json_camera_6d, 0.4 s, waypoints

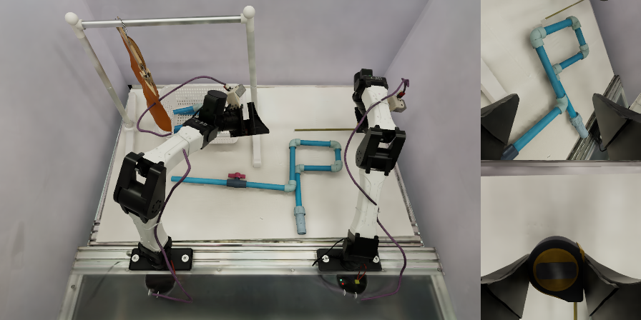R 497 -138 1095, 61 37 70, 1 88 -48, 54. L 56 -100 936, 81 -14 57, 57 0 -82, 84. Camera 967, 0 -49 -87
{"right": {"position": [0.497, -0.138, 1.095], "rotation": [0.796, -0.298, -0.528, 0.012, 0.878, -0.478], "gripper": 0.054}, "left": {"position": [0.056, -0.100, 0.936], "rotation": [-0.110, -0.991, -0.083, 0.574, 0.005, -0.819], "gripper": 0.084}}

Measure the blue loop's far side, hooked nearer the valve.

{"right": {"position": [0.510, -0.096, 1.116], "rotation": [0.767, -0.250, -0.591, -0.119, 0.850, -0.513], "gripper": 0.030}, "left": {"position": [0.057, -0.101, 0.936], "rotation": [-0.110, -0.990, -0.085, 0.572, 0.007, -0.820], "gripper": 0.085}}
